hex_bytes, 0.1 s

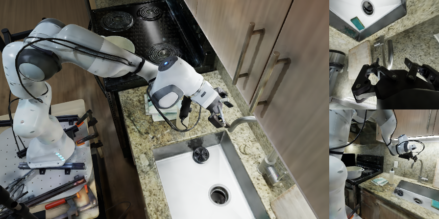R 247 827 577, 70 71 -12, 24 -8 97, 88. Camera 1149, 0 80 60, 100 0 0

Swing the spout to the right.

800800800800800800000
